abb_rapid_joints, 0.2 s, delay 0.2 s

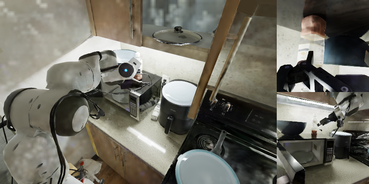R joints 6 3 10 -114 68 166 -81, 707 188 391, 73 45 -52, -57 82 -9, 88. Camera -5 -322 883, 68 42 -61, 53 -85 0
MoveAbsJ [6.2,2.6,10.3,-114.3,68.3,166.2,-81.0], vmax, fine, tool0;
g_MoveTo 87.9;

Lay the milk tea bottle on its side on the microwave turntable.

MoveAbsJ [3.9,7.4,9.5,-107.8,76.8,163.7,-87.5], vmax, fine, tool0;
g_MoveTo 87.7;
